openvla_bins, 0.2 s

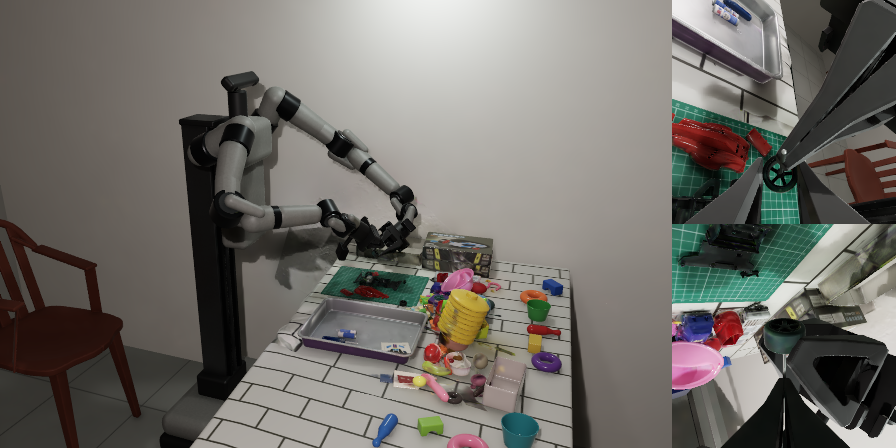R 139 65 1830, 67 42 60, -26 -63 73, 1. L 131 87 1850, -65 53 -54, -65 -75 5, 21. Camera 834, 0 -94 -34

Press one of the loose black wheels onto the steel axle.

133 121 126 125 128 121 0 123 134 130 128 128 129 0
